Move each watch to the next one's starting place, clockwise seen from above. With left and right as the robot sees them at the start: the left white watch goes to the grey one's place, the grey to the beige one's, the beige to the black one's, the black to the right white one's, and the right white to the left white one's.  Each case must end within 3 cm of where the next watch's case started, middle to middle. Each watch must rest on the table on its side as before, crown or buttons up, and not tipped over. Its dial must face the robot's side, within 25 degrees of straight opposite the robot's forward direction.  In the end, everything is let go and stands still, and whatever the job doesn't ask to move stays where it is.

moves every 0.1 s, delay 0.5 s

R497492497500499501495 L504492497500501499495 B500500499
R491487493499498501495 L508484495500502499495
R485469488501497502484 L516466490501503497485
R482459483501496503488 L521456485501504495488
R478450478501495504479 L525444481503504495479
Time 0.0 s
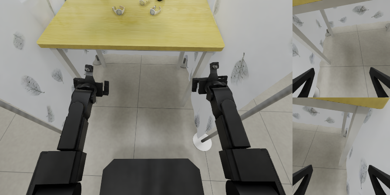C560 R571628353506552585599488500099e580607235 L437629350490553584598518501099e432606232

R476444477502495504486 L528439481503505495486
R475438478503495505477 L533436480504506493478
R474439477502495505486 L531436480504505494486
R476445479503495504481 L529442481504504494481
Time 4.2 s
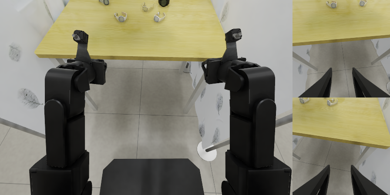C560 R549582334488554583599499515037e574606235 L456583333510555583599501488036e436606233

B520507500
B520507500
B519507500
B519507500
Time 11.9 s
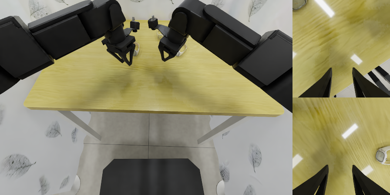C560 R521593350486598512552498585042e592552299 L480591341516598486577479440036e411539298

R512499504495495491500e475471506 L495502501
R509497507499499495500 L498502501e507488502
R506498507 L498502502e507488502
R503499505 L496499504
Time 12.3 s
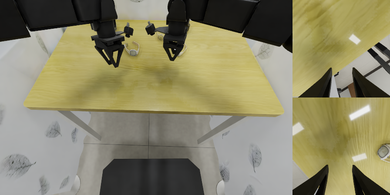C560 R527591348506599487530511595042e586525309 L470588335504593462573472437036e414516303

R502498504 L501500503
R503499504 L502501501
R503498504
R502498504
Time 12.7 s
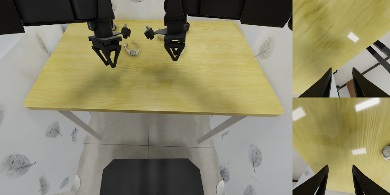C560 R529591347517597480523516596042e578515311 L467589334503591459573471439036e415512303

R501498503
R501499502
hold
B506500500
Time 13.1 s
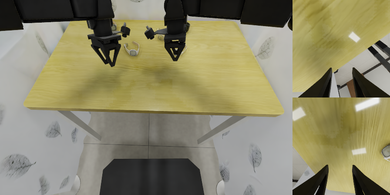C560 R530591347517597480523516596042e578515311 L467588335502592460574472439036e415510303

B511498500
B515497500
B519496500
B520495500
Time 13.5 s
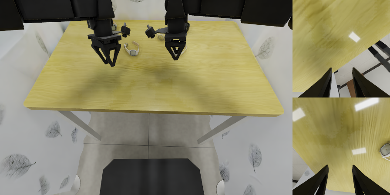C560 R530590348517597480524515596042e578515312 L467588335502592460574472439036e416510303

B520495500
B520495500
B520494500
B520494500
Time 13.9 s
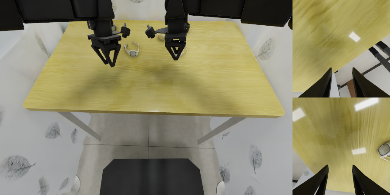C560 R530590348517597480524515596042e578515312 L467588336501592460574472439036e416510304

B520494500
B520494500
B520494500
B520494500
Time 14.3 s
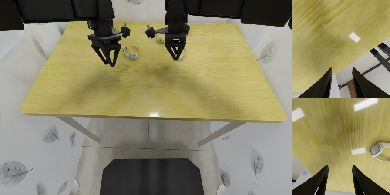C560 R527592347517597480524515596042e574517311 L464590335501592460574472439036e413512303

B520494500
B520494500
B520494500
B520495500
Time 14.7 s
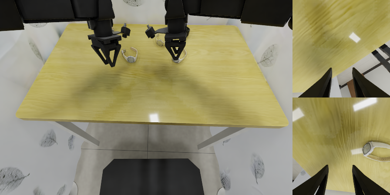C560 R528590349517597480524515596042e576514312 L465588336502592460574472439036e414510304

B520495500
B520495500
B520494500
B520494500
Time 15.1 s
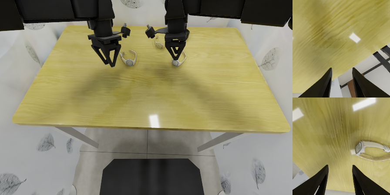C560 R529593351517597481522515596042e578518316 L467591337502592460575472440036e416513304

B520494500
B520494500
B520494500
B520494500
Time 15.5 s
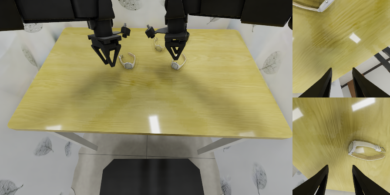C559 R529589346517597480524515596042e576513309 L466587334501592460574472438036e414509302

B520494500
B520494500
B520494500
B520494500
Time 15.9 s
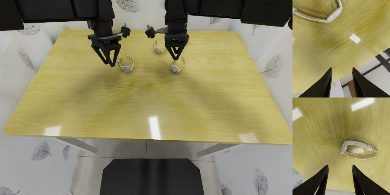C560 R529591348516597480525515596042e577516311 L466589336501592460574472438036e415511304

B520494500
B520495500
B520495500
B520495500
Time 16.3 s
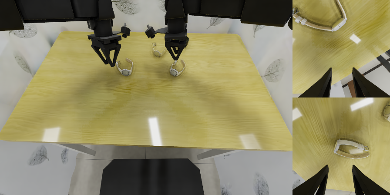C559 R525591351517597480524515596042e573515315 L462589338502592460574472439036e411511306

B520494500
B520494500
B520494500
B520494500
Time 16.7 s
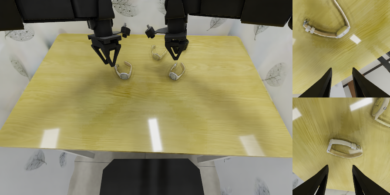C560 R528589346517597480524515596042e576514310 L465587334502592460574472439036e414509302

B520494500
B520494500
B520494500
B520494500
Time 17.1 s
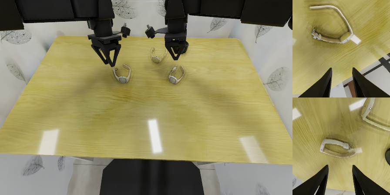C560 R528589349517597480524515596042e576514312 L465587337501592460574472438036e414509305

B520494500
B520494500
B520494500
B520494500
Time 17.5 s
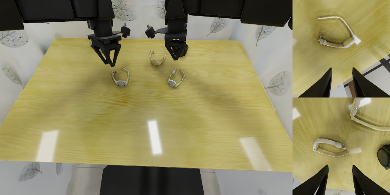C560 R530589349516597480525515596042e578514312 L467587337501592460574472438036e416509305

B520495500
B520495500
B520495500
B520494500
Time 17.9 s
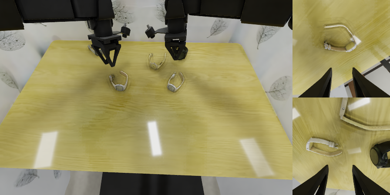C560 R529591349517597480524515596042e577515312 L466589337502592460574472439036e415511305

B520494500
B520494500
B520494500
B520494500
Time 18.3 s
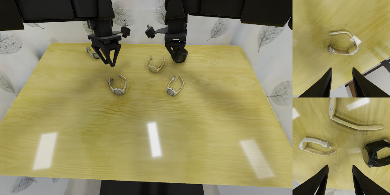C560 R527591347517597480524515596042e575516311 L464589335502592460574472439036e413511303

B520494500
B520494500
B520494500
B519494500
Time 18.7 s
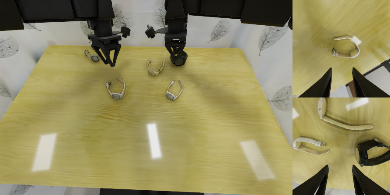C560 R526588351517597481523515596042e574513315 L463586338502592460575472440036e412508305

B520494500
B520494500
B520495500
B515496500
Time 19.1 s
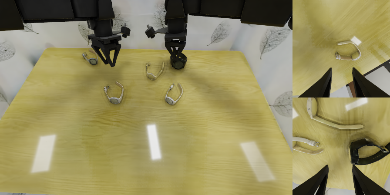C560 R531587348517597480524515596042e578512311 L468585335501592460574472439036e416507303

B510497500
B506498500
hold
hold
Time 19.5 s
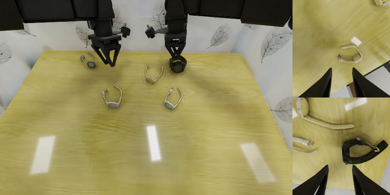C560 R532589350516597480525515596042e579514313 L469587338501592460573472438036e417509306

hold
hold
R502506498500498500500
R505513496500497500500
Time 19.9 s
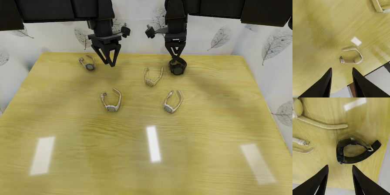C560 R530590345516597480525515596042e578514309 L467587333501592460574472438036e416509302

R508522493499496500500
R509528490499496500500e495500501
R508530489e492498502
R511521491498499496500
R500509496
R499510496
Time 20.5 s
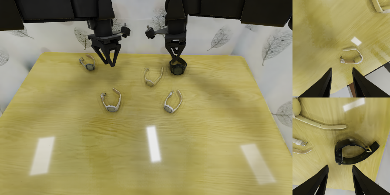C560 R530591346516597483521514597042e577514309 L467587333501592460574472438036e416509302

R499508496500499501460
R499505496499499500460e496499501
R499505495499499500472e496499501
R500504496499499499483
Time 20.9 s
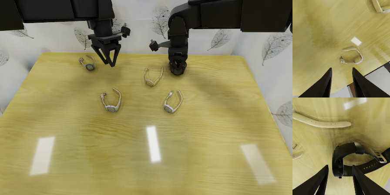C560 R534601343518597481521515597042e576515309 L467587333501592460574472438036e416509302

R500504496499500500483
R500504496499500500483
R501497496
R501490496
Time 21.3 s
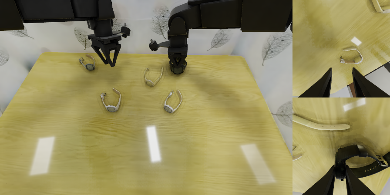C560 R534601344517597483520514597018e576515309 L467587333501592460574472438036e416509302

R499477492
R497466491
R499465492
R499473490e507473495
R498487490e503483497
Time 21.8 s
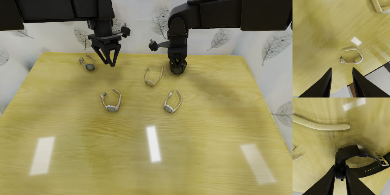C560 R533601343517597482520515597018e576514309 L467587333501592460574472438036e416509302

R501491496
R501495500
R501496500
R501496501
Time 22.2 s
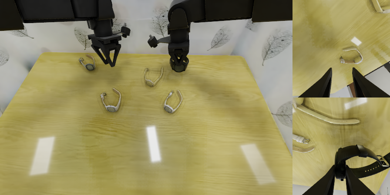C560 R532593339517597481520515597018e578508308 L467587333501592460574472438036e416509302

R501496501
R501495501
R501496502
R500497502
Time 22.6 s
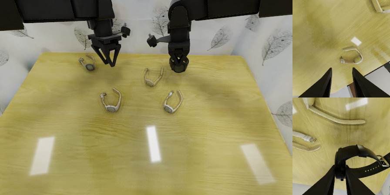C560 R532591337517597481519516597018e578505308 L467587333501592460574472438036e416509302

hold
hold
R497499492499499499490 L503501499501504499500
R493498483 L506501498502507498500
R486496465498497499490 L513502497503513496500
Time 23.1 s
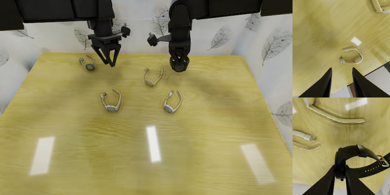C560 R532590337517597482519515597018e579504307 L467587333501592460574472438036e416509302

R484496451496496499490 L519503495504519495500e518487507
R483496438495494499490 L526504494505523494500e524486509
R485496433495493498490 L524501493506525497500
R488495429494492498490 L526502493506525494500
R489494429494493498490 L528503490505526493500
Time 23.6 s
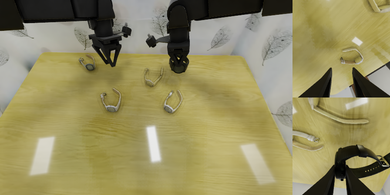C560 R530590333518597481520515597018e579503307 L468588333501592462569471433036e416509302

R491495428495493498490 L530504489505526493500
R493495427495491498490 L531504488505526493500e520500507
R496494431495491498490 L531506487504526494500e520502507
R498494438495492499490 L529505488505527495500
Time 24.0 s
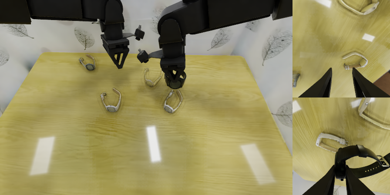C560 R524588312521595477518519596018e579500307 L476589333498595470543474414036e423506304

R500495455496494500490 L529505489505526493500
R500497467497495500490 L529505488504525493500
R498498483499497500490e489497501 L528507486502523494500
R497499490499497500490e490496501 L526507486502521494500
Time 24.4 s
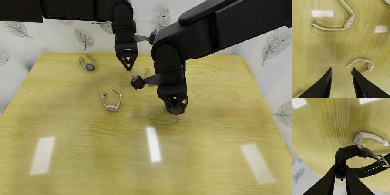C560 R522586287524593473515524596018e576498307 L486589332499598480507480402036e428506306

R498500497 L520506490502515495500
R498500498 L514505491500510497500
R499501498 L509505492499506498500
R499501498 L508505493499502499500
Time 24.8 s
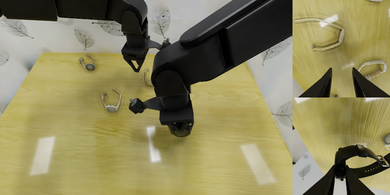C560 R523585272527592470512528595018e573498308 L494590330500599490471490405036e433506308

R499500498 L504504494
L504505493
L504505493
L504505493
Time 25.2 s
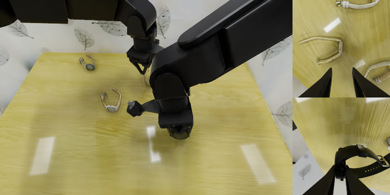C560 R522584271527592470511528595018e571497308 L500590329504600493454495411036e436509309

L504504494
L503501496
L502500498
hold
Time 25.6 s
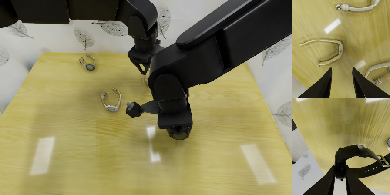C560 R521584271527592471510528596018e570497308 L501591328504600493454495412036e436509309

hold
hold
L502508500
L503516501
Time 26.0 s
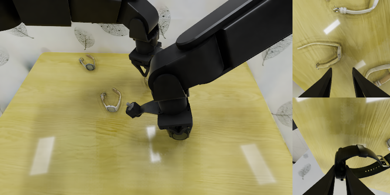C560 R521584271527592470510528596018e570497308 L501592327505600492453495412036e437510309

L504525501
L504529503
L501524506499497500500
L499519505500497500500
L498514507
L499512505
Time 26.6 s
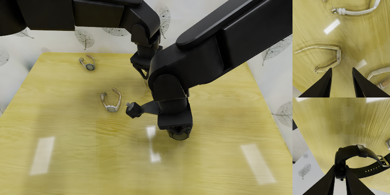C560 R521584271527592470510528596018e570497308 L503596326504600492450495413036e438513310

L498507505500498500464
L498502506500498500464
L498500507501498500479
L497500508501498501494
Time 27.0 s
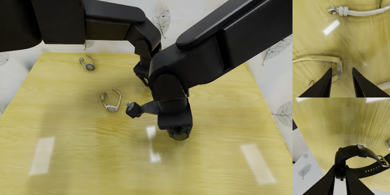C560 R521584271527592470510528596018e570497308 L504605325504600491450495413036e440520310

L497500506500498501494
L497500506500498500494
L497493505
L497486504
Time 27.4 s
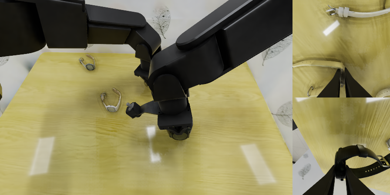C560 R521584271527592470510528596018e570497308 L504607325505599491450494413007e440522310

L502473505
L506462509
L509465512503500500494e505479501
L512476510e509487501
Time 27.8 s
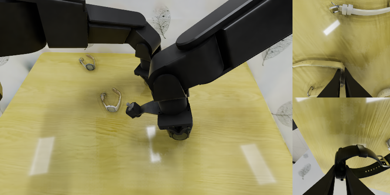C560 R521584271527592470510528596018e570497308 L504607326505600491451495413007e441521310

L511488503
L504494504
L499495504
L499495504
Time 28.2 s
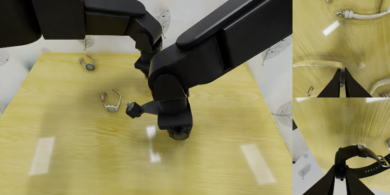C560 R521584271527592470510528596018e570497308 L505599328505599491453494412007e441517310

L499495504
L499494504
L499495503
L499496503
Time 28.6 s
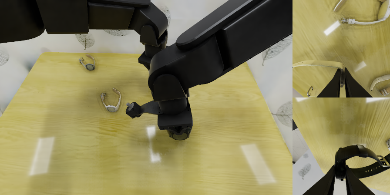C560 R521584271527592470510528596018e570497308 L508596328505599491452494412007e443515311

hold
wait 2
L508500505500496500494
L515501509500491500494
L530504517501484501494
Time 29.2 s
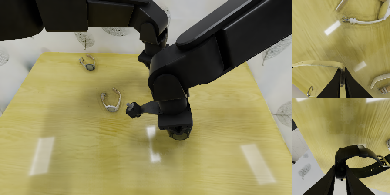C560 R521584271527592470510528596018e570497308 L508595329505600492452495412007e443514311

L541506519500480501494
L545510521500477501494
L542514521499475501494
L530525513498483501494
L520532507499491500494
L508530502499495501494e513527498
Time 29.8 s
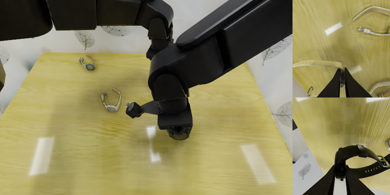C560 R521584271527592470510528596018e570497308 L516593334508599493469495405007e449515311

L501527499e506525498
L502522496
L503517495
L503511495499501500524
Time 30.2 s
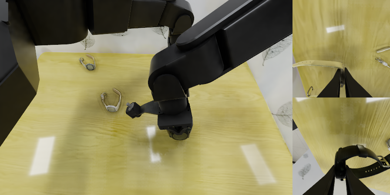C560 R521584271527592470510528596018e570497308 L531597342509599495496496400007e464519311

L503509494499501500524
L502509494499501500519
L502509494
L501509494
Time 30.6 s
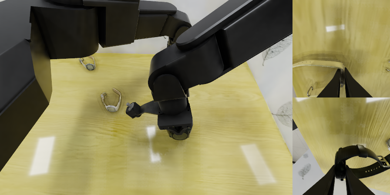C560 R521584271527592470510528596018e570497308 L531605344508600496501496400007e467525311

L501509494
L502507494
L502503497
hold
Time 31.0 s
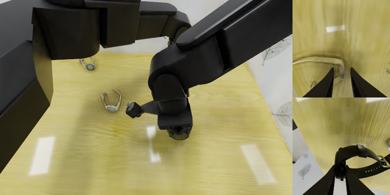C560 R521584271527592470510528596018e570497308 L532605344508600496500496400029e468525311

hold
hold
hold
L499491500
